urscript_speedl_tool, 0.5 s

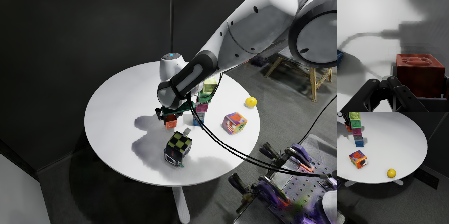R 16 634 563, 1 100 -2, -96 1 -28, 54. Camera 687, 1 71 71, 100 -1 0

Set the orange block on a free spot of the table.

speedl(in_tool([0.000, 0.001, 0.027, 0.00, 0.00, 0.03]), a=5)
rq_move(216)
